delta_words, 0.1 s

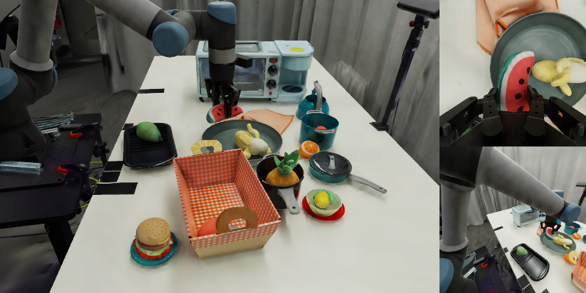R 7 427 885, 0 100 0, 66 0 -75, 43. Camera 542, 0 54 84, 100 0 0

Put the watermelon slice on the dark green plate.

R right 1 down 34 near 5 tipaway 0 close 40
